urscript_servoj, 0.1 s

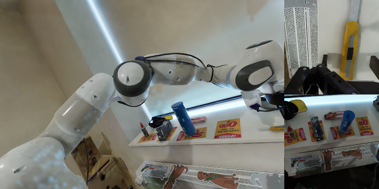R joints -22 65 -20 -61 29 128 33, 674 -426 17, 14 3 -99, 98 16 14, 74. Camera 44 -459 400, 64 77 -4, 67 -59 -45
servoj([-0.3820, 1.1373, -0.3429, -1.0576, 0.5077, 2.2293, 0.5802])
rq_move(39)

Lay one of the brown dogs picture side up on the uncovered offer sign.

servoj([-0.3303, 0.9651, -0.3470, -1.3004, 0.4946, 2.2823, 0.4375])
rq_move(40)
